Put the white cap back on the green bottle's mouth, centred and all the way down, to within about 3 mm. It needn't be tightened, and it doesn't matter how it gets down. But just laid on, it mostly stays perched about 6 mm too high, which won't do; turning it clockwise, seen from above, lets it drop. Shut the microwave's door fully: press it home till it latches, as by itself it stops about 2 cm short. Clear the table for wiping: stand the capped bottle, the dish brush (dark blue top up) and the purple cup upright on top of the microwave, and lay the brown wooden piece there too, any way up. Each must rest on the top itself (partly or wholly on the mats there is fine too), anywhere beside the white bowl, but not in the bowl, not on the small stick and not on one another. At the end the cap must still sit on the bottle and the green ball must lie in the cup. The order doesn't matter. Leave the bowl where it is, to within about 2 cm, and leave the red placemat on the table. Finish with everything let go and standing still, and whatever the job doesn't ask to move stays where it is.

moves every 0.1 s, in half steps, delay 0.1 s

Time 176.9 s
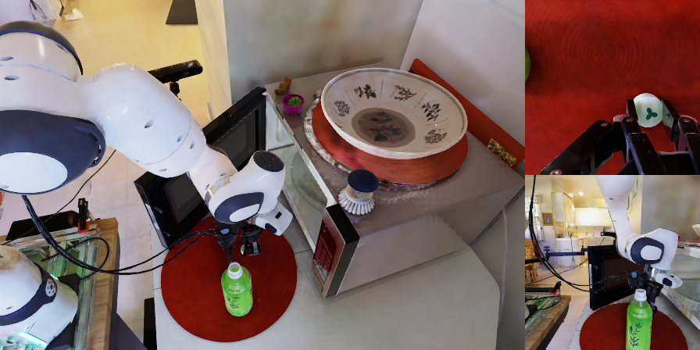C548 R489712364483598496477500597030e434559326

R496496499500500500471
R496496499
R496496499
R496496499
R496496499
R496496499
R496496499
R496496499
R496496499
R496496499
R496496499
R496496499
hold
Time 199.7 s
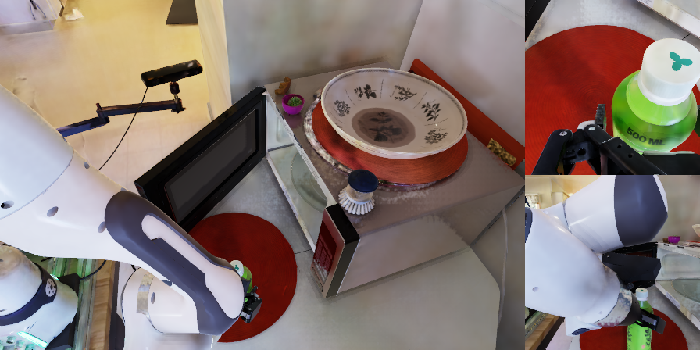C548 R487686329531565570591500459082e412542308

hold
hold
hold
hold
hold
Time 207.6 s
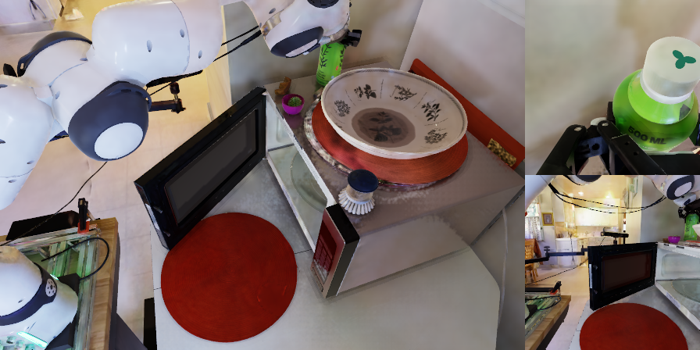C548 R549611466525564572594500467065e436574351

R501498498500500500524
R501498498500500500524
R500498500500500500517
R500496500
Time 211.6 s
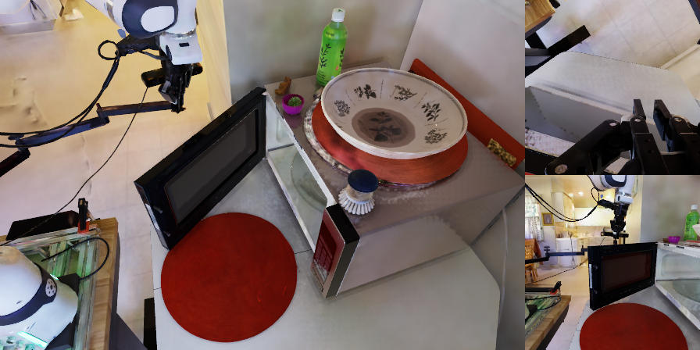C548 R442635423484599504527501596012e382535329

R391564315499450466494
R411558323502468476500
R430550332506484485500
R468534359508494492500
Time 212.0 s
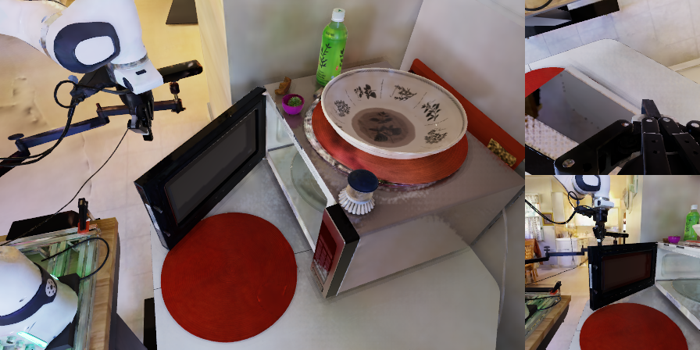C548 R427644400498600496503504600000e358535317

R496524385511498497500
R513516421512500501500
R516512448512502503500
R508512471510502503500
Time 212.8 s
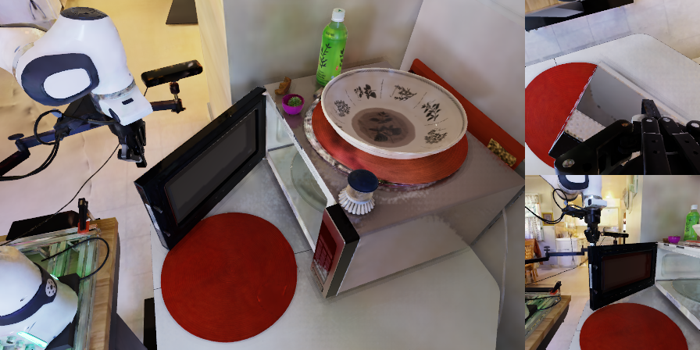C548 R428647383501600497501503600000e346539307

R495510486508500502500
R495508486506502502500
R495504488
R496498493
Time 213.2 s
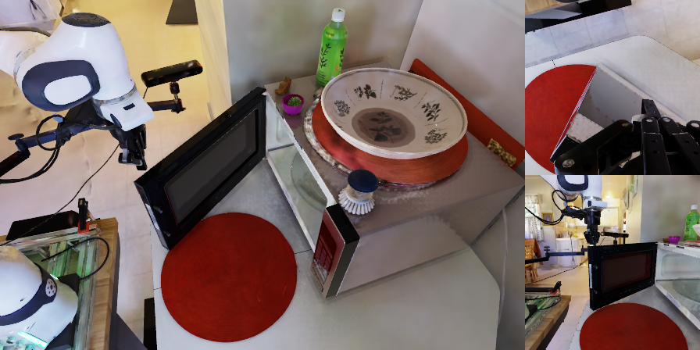C548 R428648382500600499501501600000e346539307

R497496497
R498496499
hold
hold
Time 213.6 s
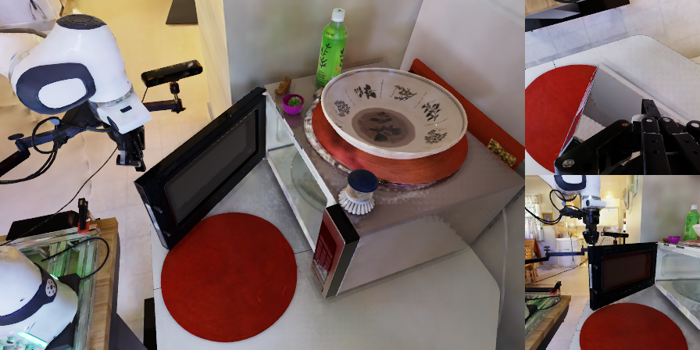C548 R428648381501600500502500600000e344540306

R499502504
R499502504
R499502504
R499502504
R499502504
R499502504
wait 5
R520502487500498500500
R540502474
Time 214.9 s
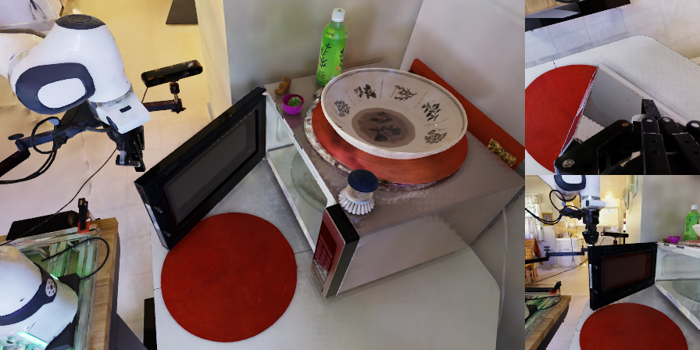C548 R427648381501600500501500600000e344540306

R573502451501496496500
R601502434500494492500
R618502422499490487500
R623504421498488485500
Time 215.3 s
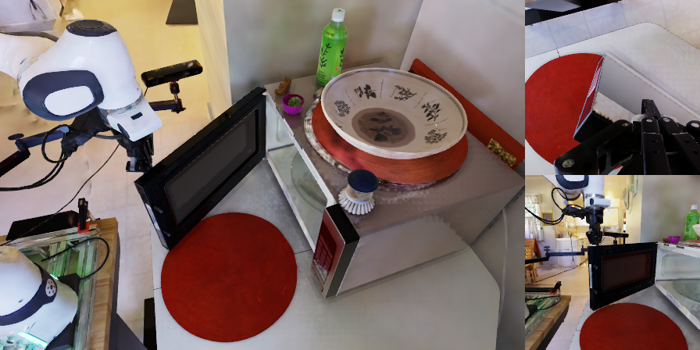C548 R436648376501600502501498600000e346539308

R626504424496486482500
R624504432496484482500
R628502441496484482500
R632500449496484484500
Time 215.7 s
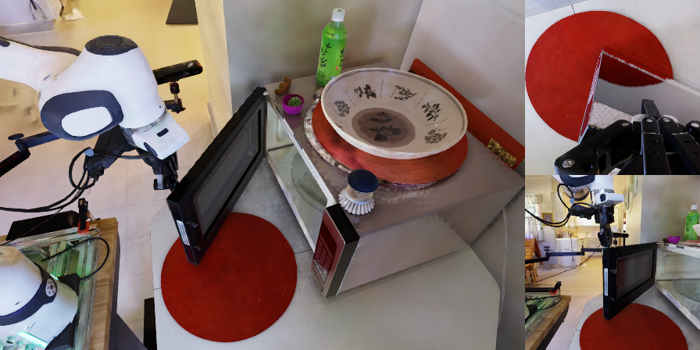C548 R454649365509600503495498600000e351537311

R636498456496484484500
R639500461498484485500
R643502468498484485500
R644502473498484485500
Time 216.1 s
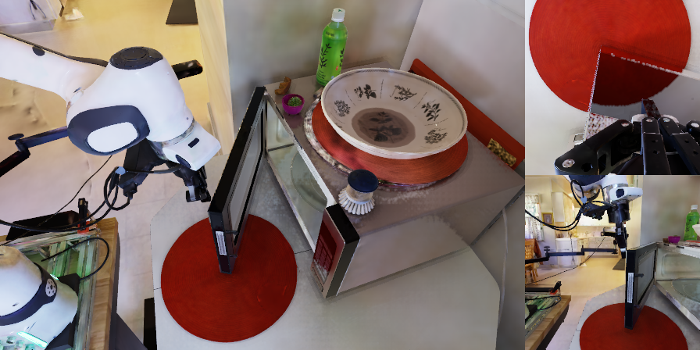C548 R472648358517598504489497599000e362535315

R646502480496484484500
R647502486496484484500
R647502494498484483500
R647500501498484483500
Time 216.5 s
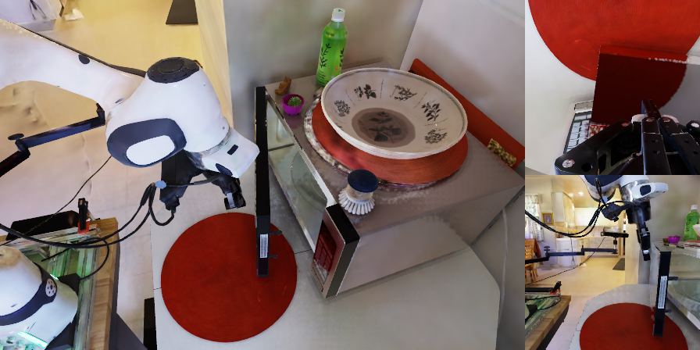C548 R491649356524597507483497599000e376533318

R638500504498484485500
R626500507498484485500
R604498507497486487500
R583496508497490489500
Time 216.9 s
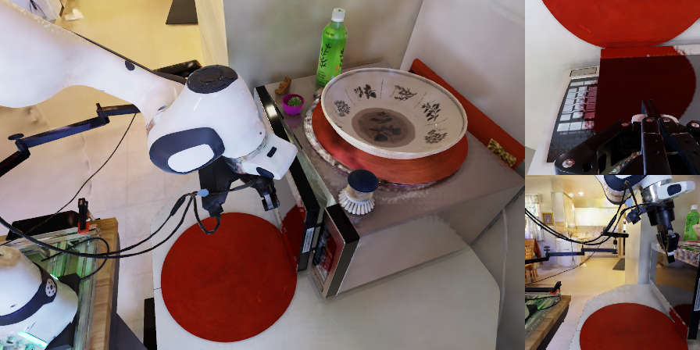C548 R510649356529595510478497597000e391535320

R559494506496490493500
R545490504496490493500
R535488501495490495500
R531488500495492495500
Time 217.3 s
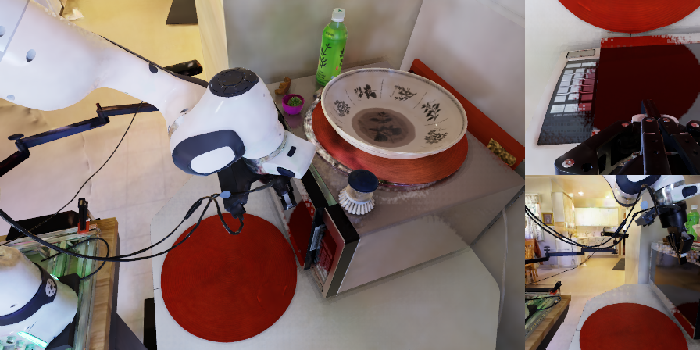C548 R517650358531595511475498597000e398537321

R529490500497492495500
R529492500497490497500
R529494500497490497500
R529494502497492497500
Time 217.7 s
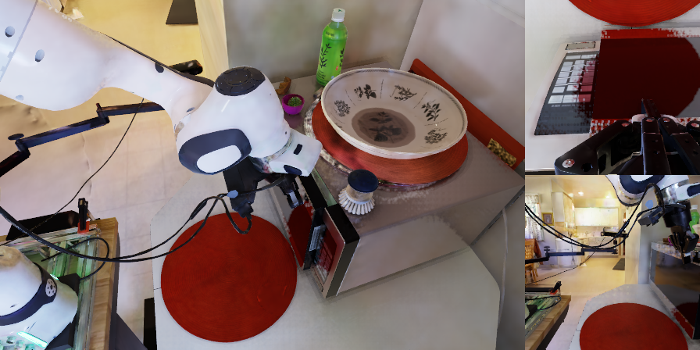C548 R520650359532594511472498596000e399537322

R528494503499492498500
R528492505499492498500
R531490506499492498500
R535488508499492498500
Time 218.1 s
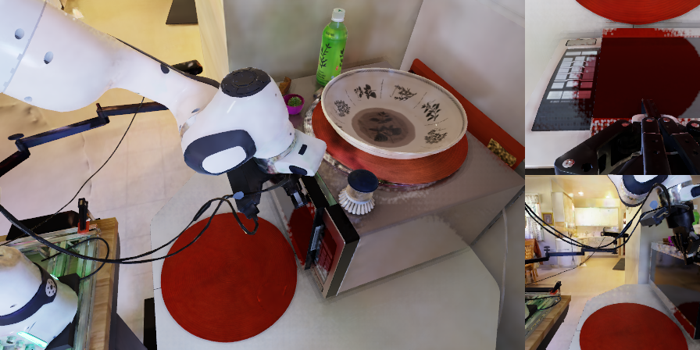C548 R522650359531594511470499595000e401538322

R539488509501494496500
R543488510501496496500
R547488511501496496500
R551488512502496494500
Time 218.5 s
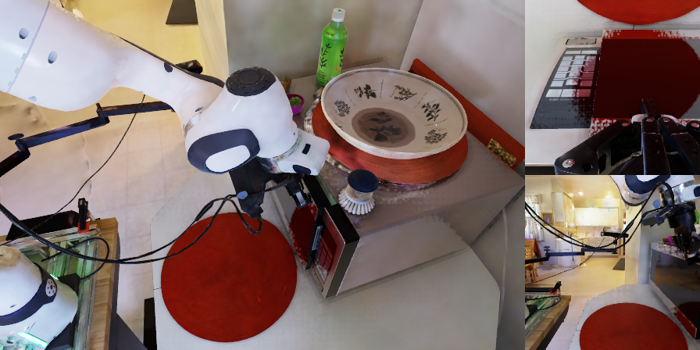C548 R522650359530595511469499595000e402538322

R555488513502496494500
R556488513502496494500
R556488513502496494500
R556488513502498494500
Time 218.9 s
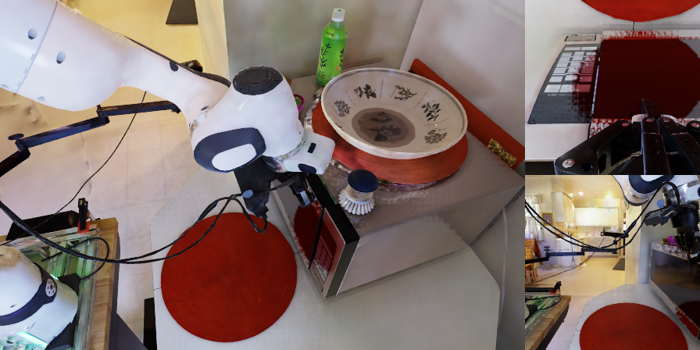C548 R525650360529595511468499595000e404539322

R553488512500498494500
R558484516500498492500
R558482516501498490500
R558482516501498490500
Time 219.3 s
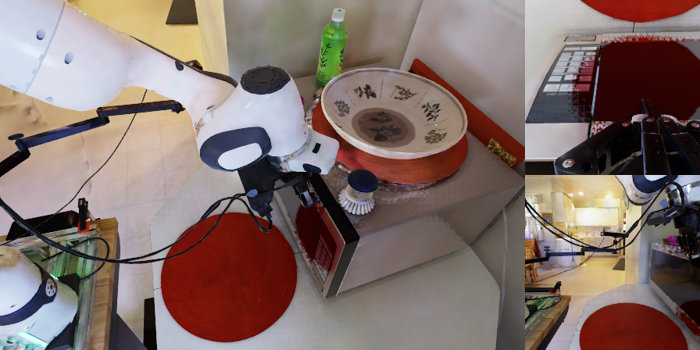C548 R525651360527596510468499595000e406540323

R558482516501498488500
R558482516501498488500
R558482516501498488500
R558482516501498488500
R558482516501498488500
R558482516501498488500
R537482508501498488500
R518480501501498488500
R476472487501498488500
R437466473501498488500
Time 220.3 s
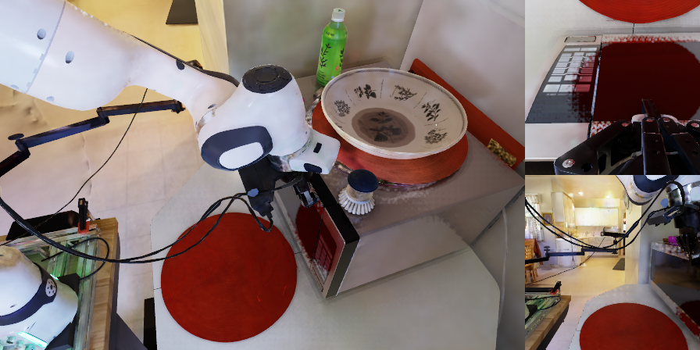C548 R525651360527596510468499595000e405539323

R397452460501498488515
R365438449501498490515
R356428444500498492538
R357426447500496494526
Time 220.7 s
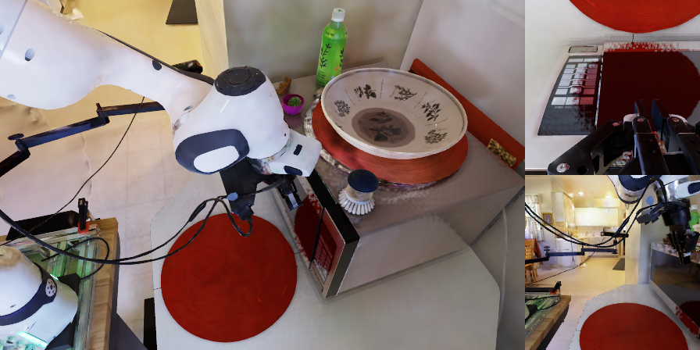C548 R516648356530595511468499595015e395536320

R376434454500496494540
R392444462501496496535
R417458471501498498540
R435468478501498498535
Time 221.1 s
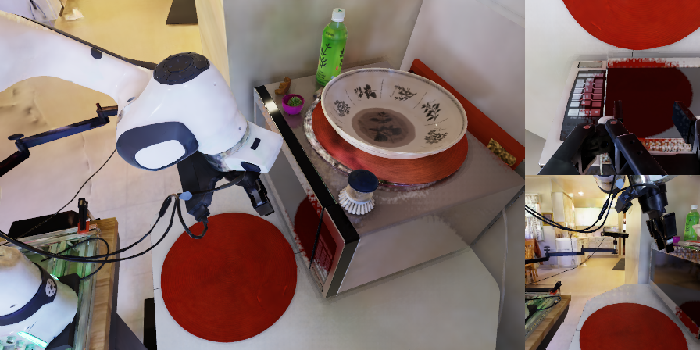C548 R501639350532594511468500595059e376533316

R456480486501496498524
R469486492500496500511
R477492494
R480492497
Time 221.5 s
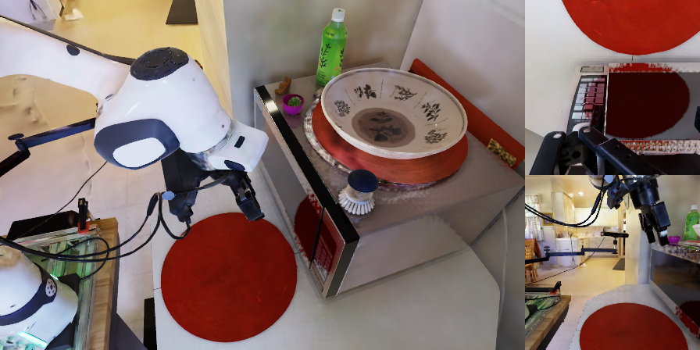C548 R497637349532594511468500595088e370533315

R480490497
R482490497
R482490497
R484490498
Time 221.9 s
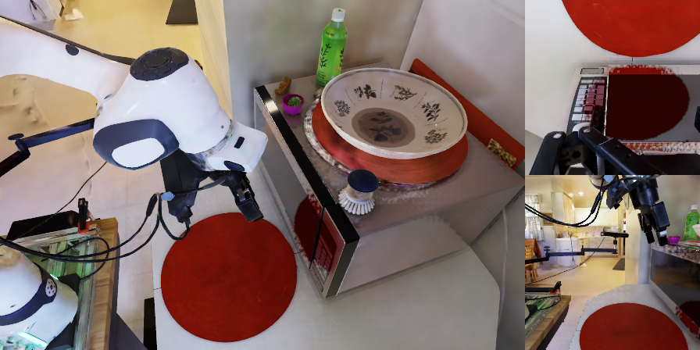C548 R496637348531594511467500595088e369533315

R487494501
R493496502
hold
hold
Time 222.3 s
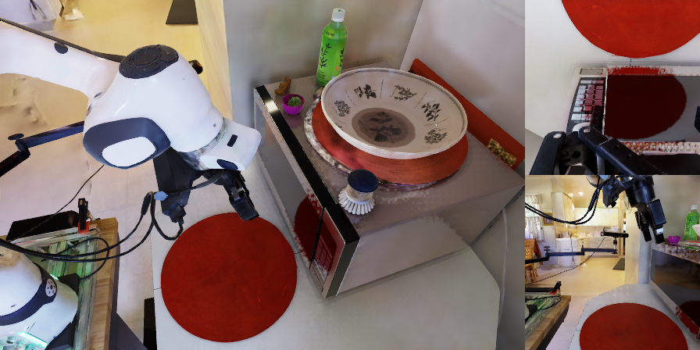C548 R494636348532594512467500594088e366534314

R504504499
R504504499
R506504502
R506502502
R506502502
R506502502
R506502502
R506502502
R506502502
R506502502
R506502502
R506500502
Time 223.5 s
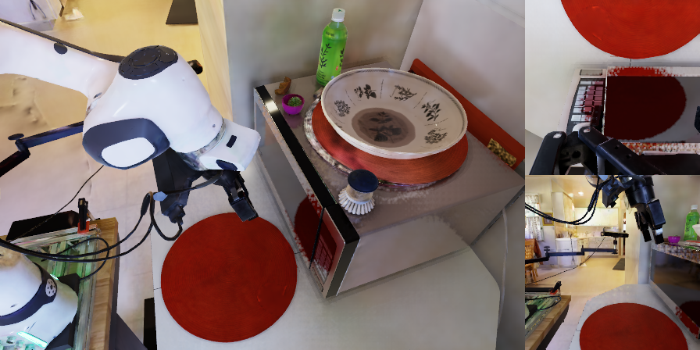C548 R494636348532594512467500594088e366534314

R506498502
R506498502
R504498501
hold
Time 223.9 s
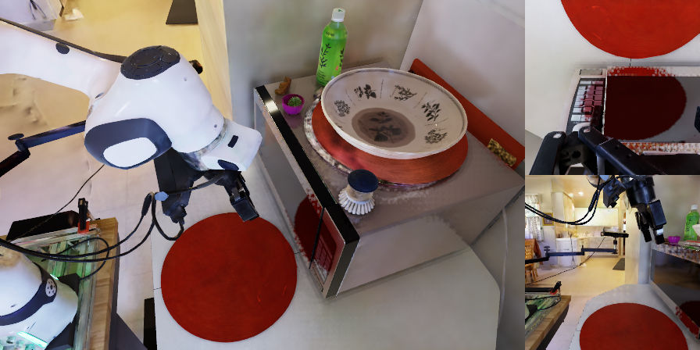C548 R494636348532594512467500594088e367534314

hold
hold
hold
hold
